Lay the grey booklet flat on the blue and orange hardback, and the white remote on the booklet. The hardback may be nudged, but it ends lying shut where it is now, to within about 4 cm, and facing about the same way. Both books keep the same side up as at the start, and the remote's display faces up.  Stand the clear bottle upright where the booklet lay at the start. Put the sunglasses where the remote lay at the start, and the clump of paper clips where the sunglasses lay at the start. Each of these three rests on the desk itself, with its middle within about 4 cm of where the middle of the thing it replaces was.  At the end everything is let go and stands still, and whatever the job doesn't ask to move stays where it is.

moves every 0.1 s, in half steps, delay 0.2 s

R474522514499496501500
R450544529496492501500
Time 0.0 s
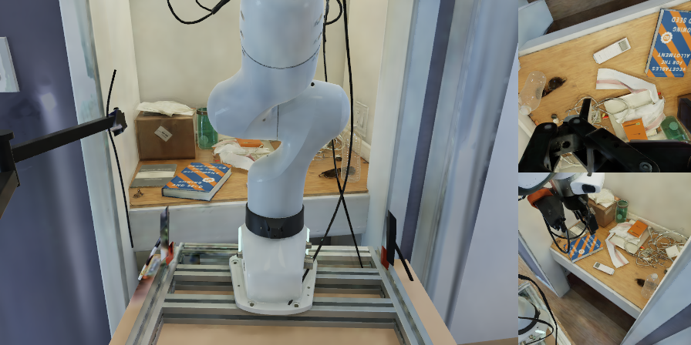C521 R512517516494597523401491513087e506464382

R415574550494488503494
R389596567493484504494
R376608576491484503491
R372612581490484504500
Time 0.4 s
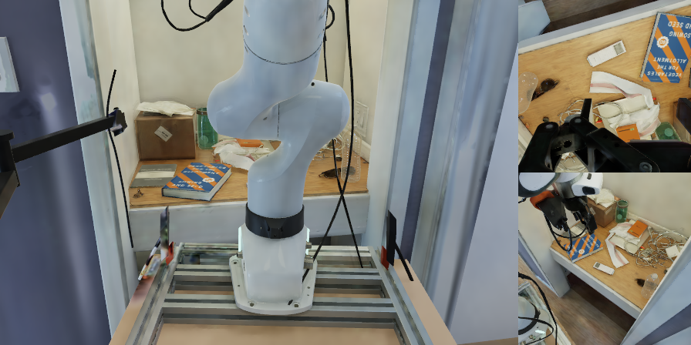C521 R503525520493598521401491508081e507461387

R372612583490484504492
R372610583491484506500
R372606586491484506494
R370602591490484507500
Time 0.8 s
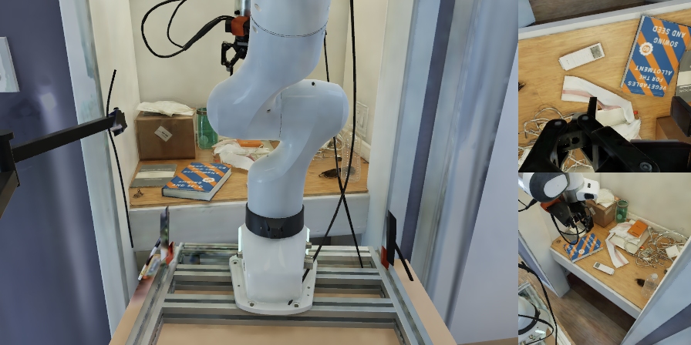C521 R485542529491598515400491498073e507455403

R367600593490484507494
R366602595489484506500
R365604596489484506493
R363606598489484506500
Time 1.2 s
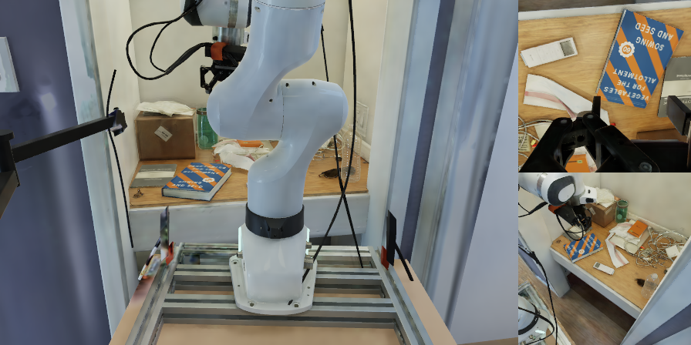C521 R468558539488599509401489489066e504453425

R363608598490484507492
R365608599491484506500
R367610599490484504493
R369612600491484503500
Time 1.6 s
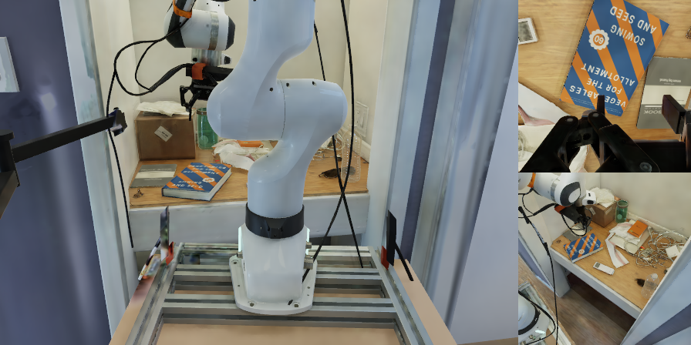C521 R449573549485599502403486481058e499457448

R376616599494486503495
R383622595496488501500
R396628585497492500500
R407628580
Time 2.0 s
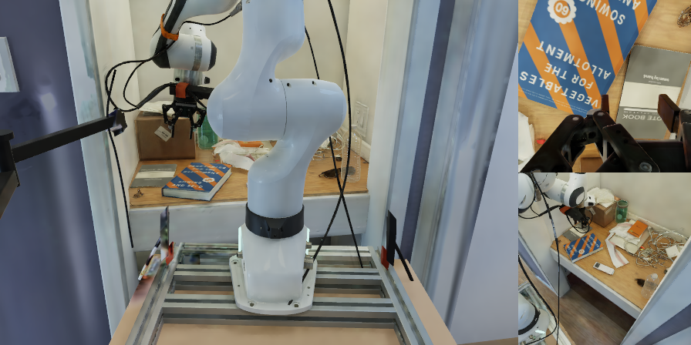C521 R432590559484599496405483473052e492468469

R424618568
R440604562503500500500
R463568551
R478534541
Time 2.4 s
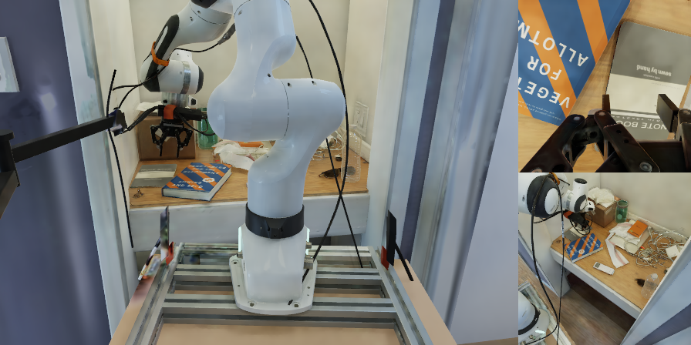C521 R420608565483598493406482471052e486481483

R491508534
R494492528506502497500
R497490523
R498494516
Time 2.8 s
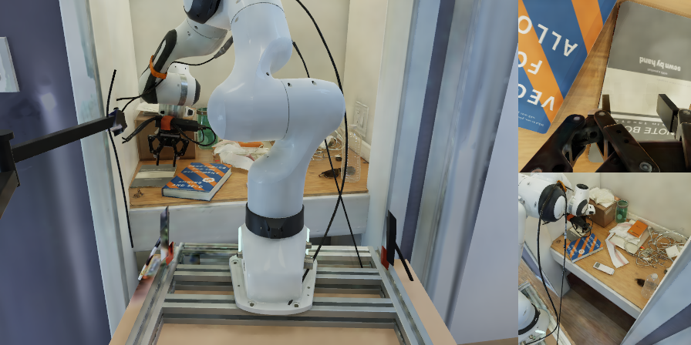C521 R417613568482598493406481471052e483487487

R500500506
R503504500
R503506497
R503504497
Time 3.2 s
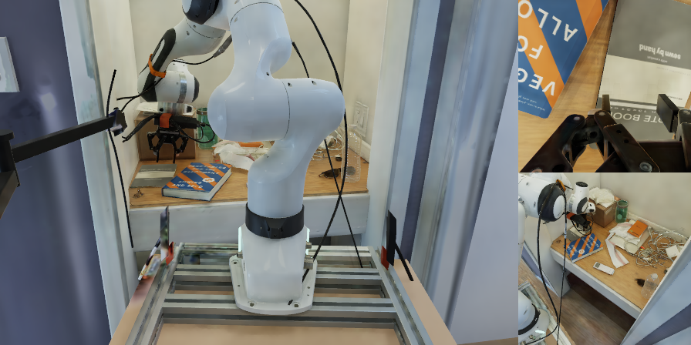C521 R417612570483599495406483471052e483487487

hold
hold
hold
hold
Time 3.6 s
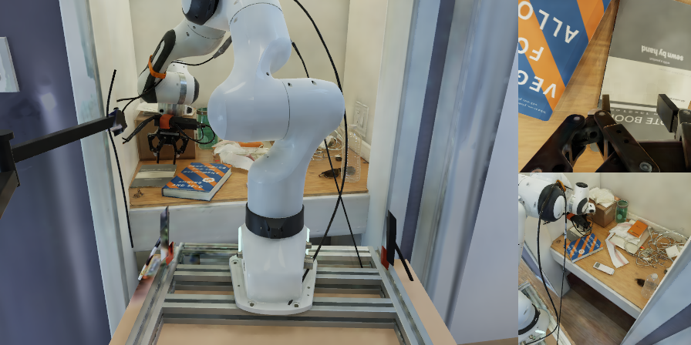C521 R417613570484599495406483471052e482487487

R506502500
R511504503
R514506506
R513512504
R510516504
R508516503
R504518504
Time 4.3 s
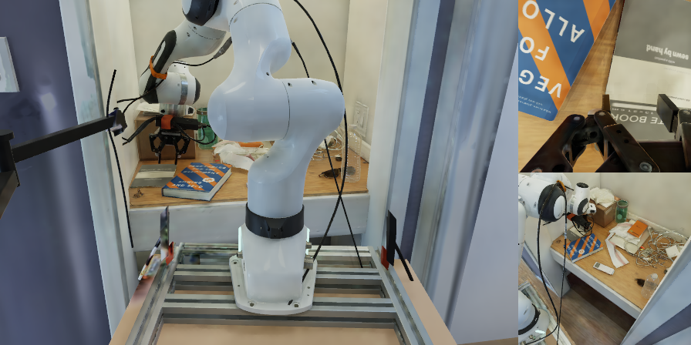C521 R419614571484599495405484472052e482488488

R503520506
R503518506
R501520507
R501520507
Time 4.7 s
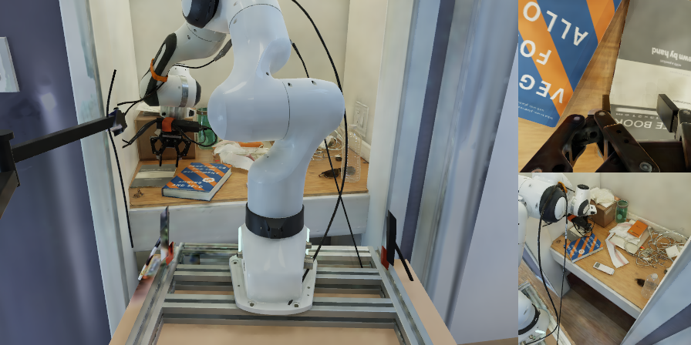C521 R419616570485599494405484472052e482489489

R500518508
R498516510
R498516510504498504500
R498514510504498504500
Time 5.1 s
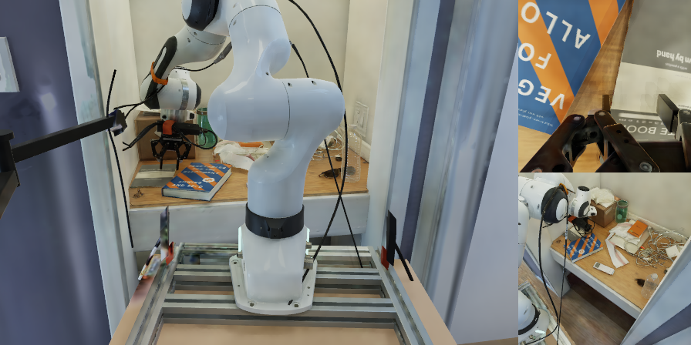C521 R420619570485599493405484473052e482491489

R497514508504496504500
R497514508504496504500
R498514510504496504500
R498514510504496504500
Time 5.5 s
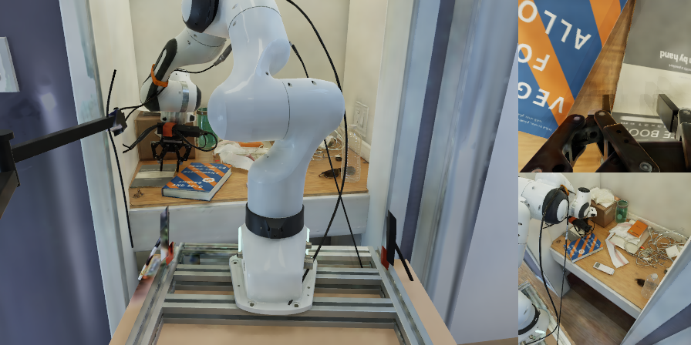C521 R420621570485599493405484473052e482492490

R498514510504496504500
R497512511504496504500
R497512511504496504500
R497512511504496504500
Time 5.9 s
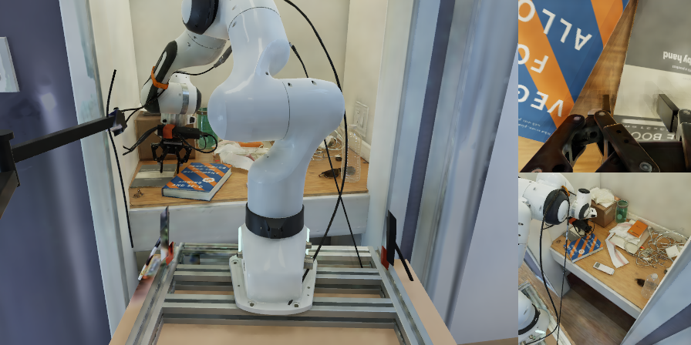C521 R420622570485599493405484473052e482493491

R498514510504496504500
R497518508504496504500
R499520507504496504500
R497524508504496504500
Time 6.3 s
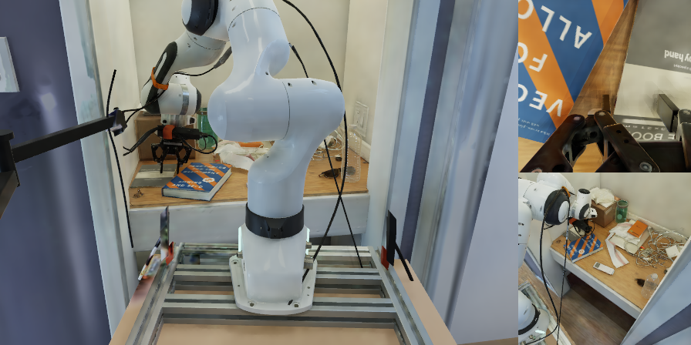C521 R419622571485599493405484473052e481493491

R497526508504496504500
R500500500500500500500
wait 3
R499506499501498501500
R500512494504496504500
R497514489504496504500
R495518483504496504500
R489518474504496504500
R483518466504496504500
R478518457
R475518452
R474518445e492486486
R471518439
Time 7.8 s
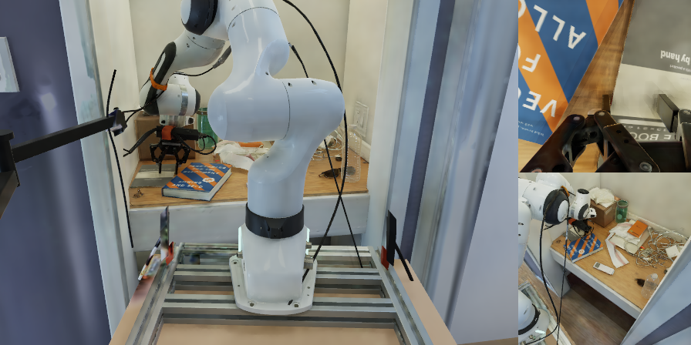C521 R418622570485599494405484472053e481493490

R465518430e489482483
R458518426
R443518422e479484481
R430518420
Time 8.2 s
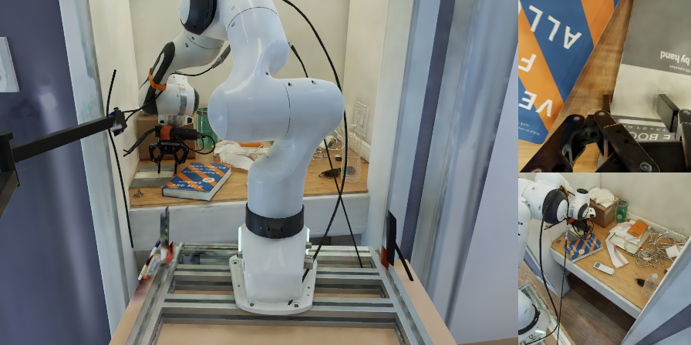C521 R418622570485599495405484471052e480492490

R443502433
R443486439496500510500
R443474441500502517500
R441462443507502524500
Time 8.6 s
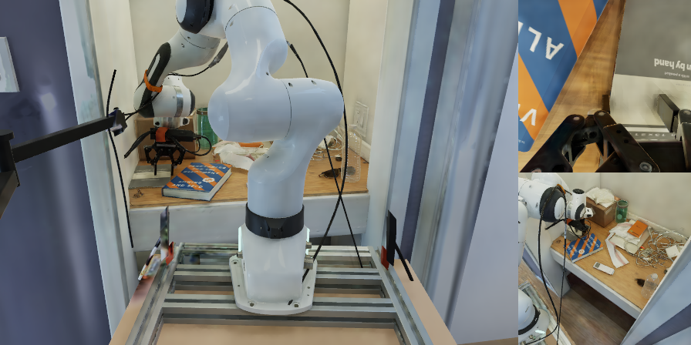C521 R415623567486599497405486471053e479491489

R443458444515504530500
R444454443519506534500
R445456441522506534500
R448458441525504531500
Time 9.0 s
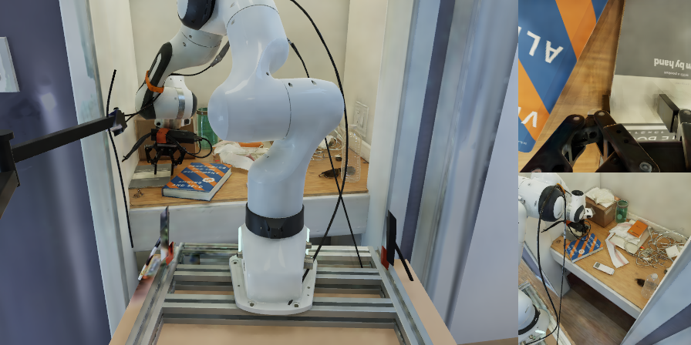C521 R415621567481598504405482472053e480489487

R450462443527506530500
R454464444528508529500
R457468447527514524500
R461470451525520523500
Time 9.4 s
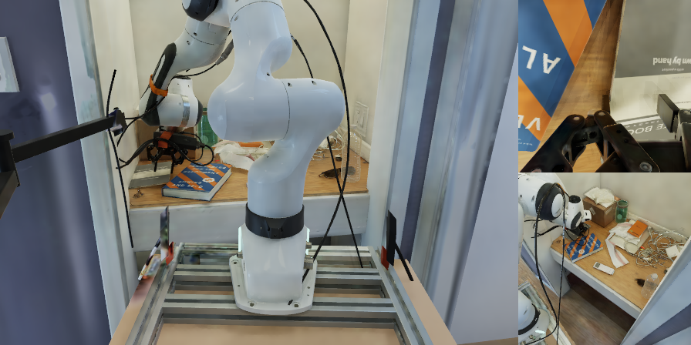C521 R415619568471594519406476475053e483485486

R465470456518528521500
R469468463511536520500
R472462463504530521500
R474456464500524523500
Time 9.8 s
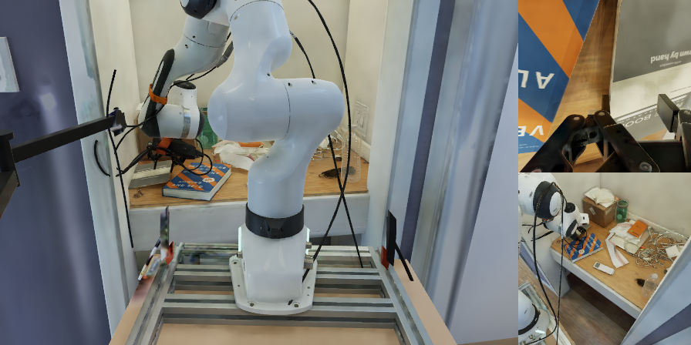C521 R415617568466588534406470484053e482484485

R472450463497514525500
R471446461495508530500
R466444463495502532500
R464442463494498534500
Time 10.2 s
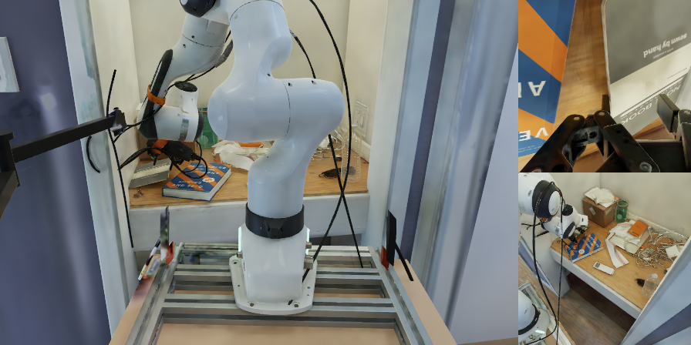C521 R414614568462584538408461494053e485483485

R458446463494492531500
R457452464493490530500
R459462470490488524491
R466468474488488520491
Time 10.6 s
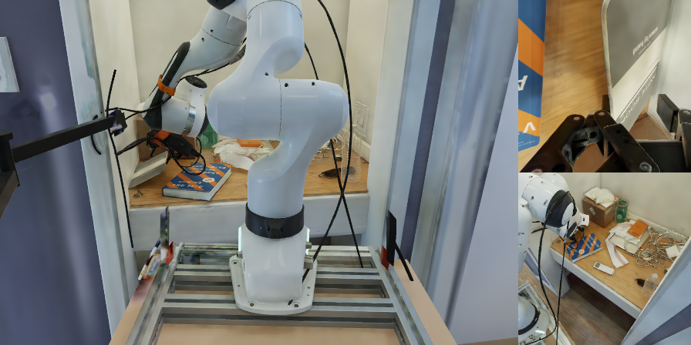C521 R411606566450579535414449493053e497483488

R478476477486486517482
R482480484484482515489
R490486493483478514475
R496492501483476511484
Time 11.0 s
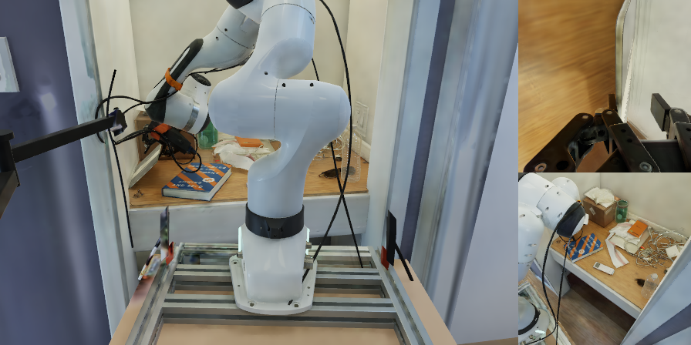C521 R406603563442577526419442493032e507486491

R501496507484476510469
R500496508484476510478
R497492506491482508487
R496492504496488507493
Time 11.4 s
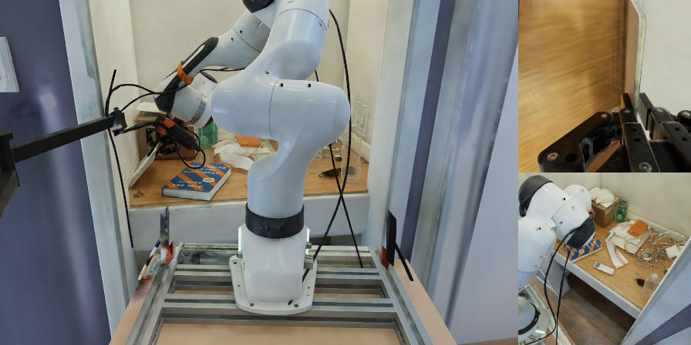C521 R407603563438577512422438491007e515490493

R497498500500492506494
R496496493500494506494
R494496489501496504494
R494496486
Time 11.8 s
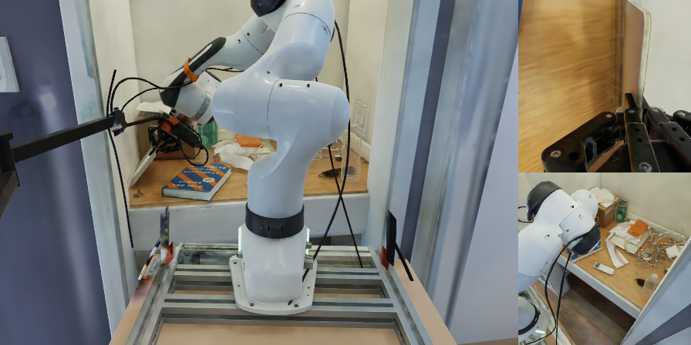C521 R407603564436576508423437490006e519493495

R500500500500500500494
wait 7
R517468503
R534436506
R571410495500508500494
R603394480500516500494
R635412446500526497494
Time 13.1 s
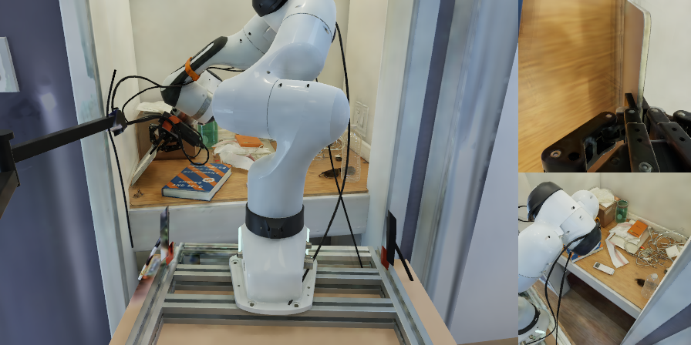C521 R409599566435575509424436491006e522491492

R654442414500534494494
R661470396500540494494
R661484387501546493494
R653500390501546493494
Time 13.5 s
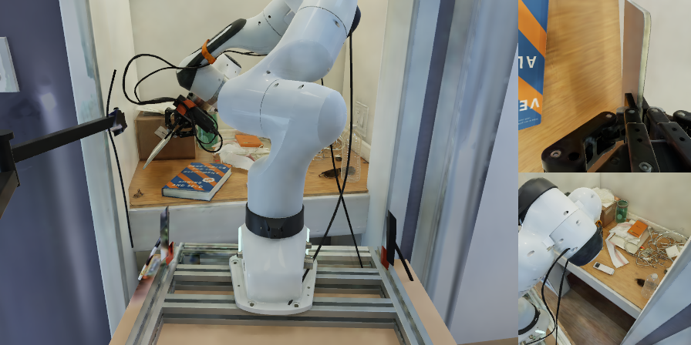C521 R427588562435574517425433502006e534482481

R647510396503544492494
R607528421503532492494
R568542444503520492494
R527530468501512493514
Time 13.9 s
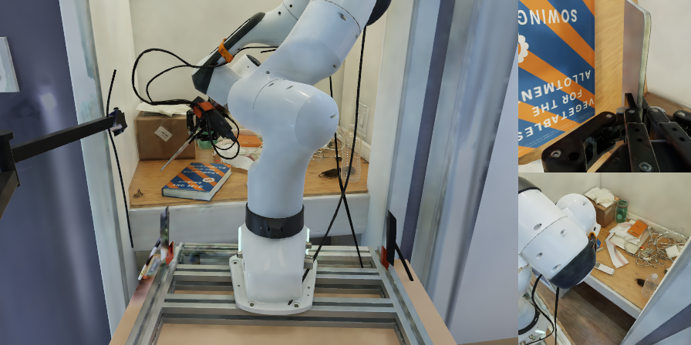C521 R446589550439574529427434517006e542475470

R503514486503508494514
R503510494503504494526
R511516494501502493517
R528530492499502490513
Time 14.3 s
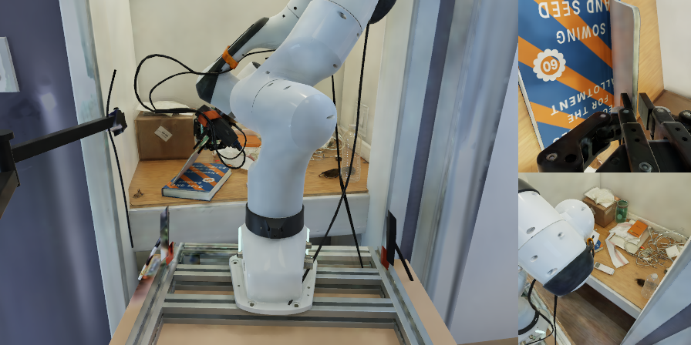C521 R449593547441575530427435520022e544475468

R543538492497500486505
R550544488496498484500
R551548486496494482500
R551546486495494480500
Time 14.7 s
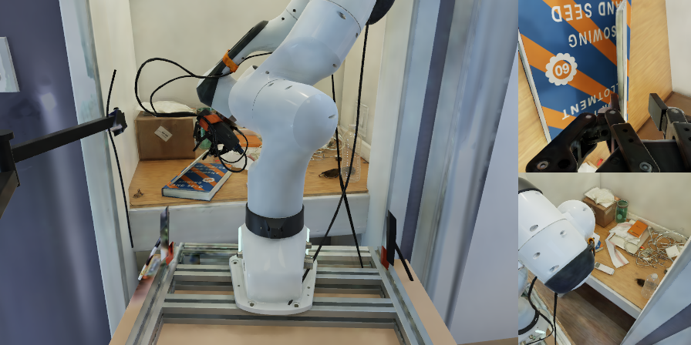C521 R452598546443577529426437522036e543475469

R550544488495492480500
R545538486495492480500
R544534488495492480500
R545526486495492480500
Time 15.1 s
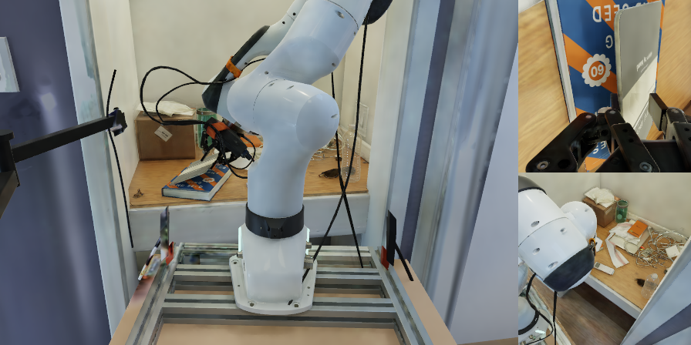C521 R459605544447581524422442524036e541475470

R548518486495492480500
R537508489497494483500
R528500492499494487500
R518498490502494490500
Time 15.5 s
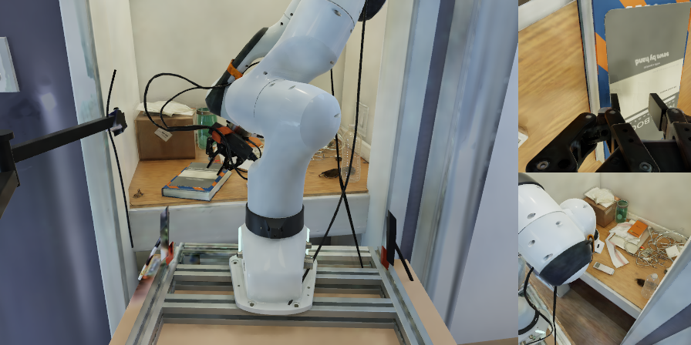C521 R463609543452585520418448525036e539474471

R514498492500496492500
R513498490501496493500
R513498490501496493500
R511498492501496493500
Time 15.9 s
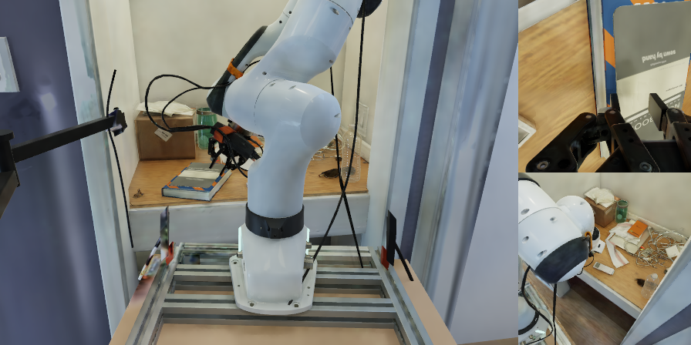C521 R464609543453586520417449524036e538473470

R507500490500498494500
R504500490
R503502492
R501502493
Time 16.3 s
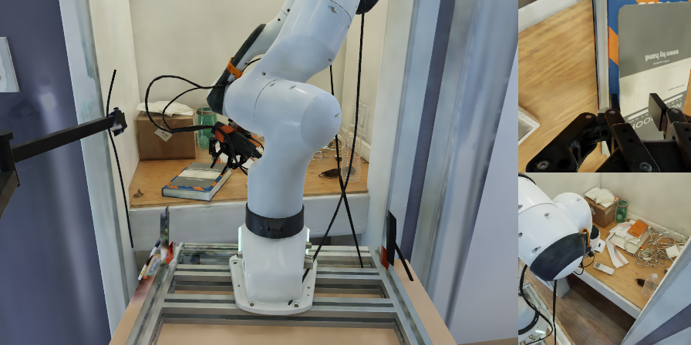C521 R466609543455587519416451522036e536471469

hold
hold
hold
R499500504
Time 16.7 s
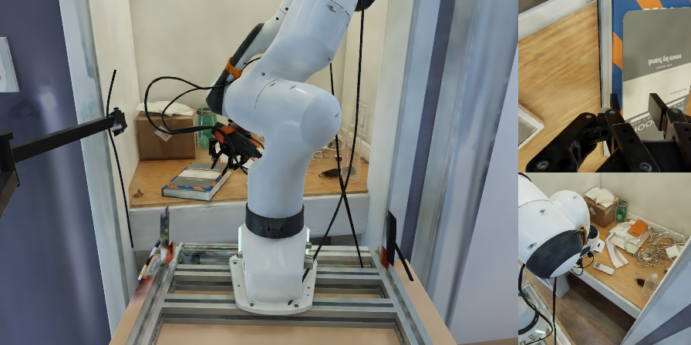C521 R466609541456588519415452522036e535470468

R499500504
R499500504
R497498503
R497498503
